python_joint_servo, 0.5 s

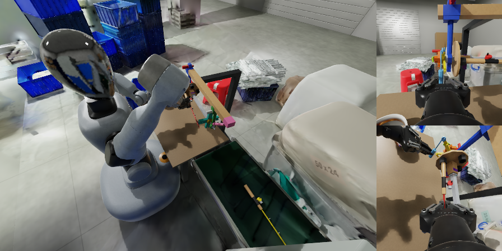R joints -98 -79 78 124 117 -26 23, 448 58 630, 60 26 -75, 80 -20 57, 5. L joints 47 4 30 -134 -67 -25 -40, 475 283 575, 98 -13 -17, -13 -99 0, 15. Camera 75 -585 1304, 32 57 -76, 87 -49 0
right.servo_j([-1.713, -1.387, 1.360, 2.171, 2.044, -0.461, 0.399])
right.gripper.move(0.005)
left.servo_j([0.829, 0.061, 0.524, -2.341, -1.172, -0.445, -0.697])
left.gripper.move(0.015)

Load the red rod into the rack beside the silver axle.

right.servo_j([-1.725, -1.420, 1.378, 2.143, 2.068, -0.466, 0.407])
right.gripper.move(0.000)
left.gripper.move(0.000)
